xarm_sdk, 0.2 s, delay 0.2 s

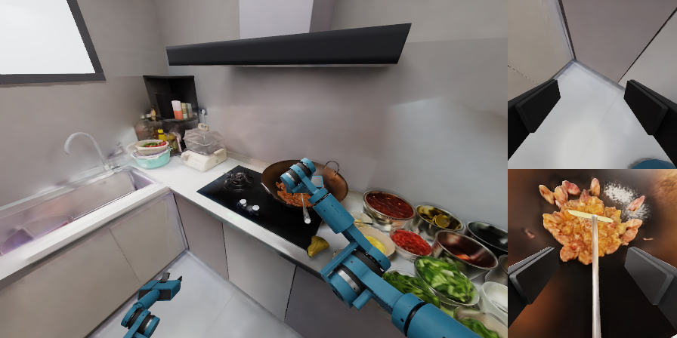R 709 -224 196, 57 -18 -80, -13 -98 13, 72. L 527 408 -218, 74 -1 -67, 1 -100 3, 72. Base. Camera 54 2 701, 87 0 -50, 0 -100 1
right.set_servo_cartesian([708.8, -224.4, 195.9, 170.7, -36.1, -2.0])
right.set_gripper_position(850)
left.set_servo_cartesian([526.7, 407.6, -218.2, 177.5, -47.7, 2.5])
left.set_gripper_position(850)
base.move(0.0, 0.0, 0.0)

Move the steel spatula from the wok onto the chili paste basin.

right.set_servo_cartesian([708.6, -230.7, 180.2, 170.5, -36.9, -2.1])
right.set_gripper_position(319)
left.set_servo_cartesian([526.6, 407.6, -218.3, 177.6, -47.6, 2.5])
base.move(-0.2, 0.0, 0.0)
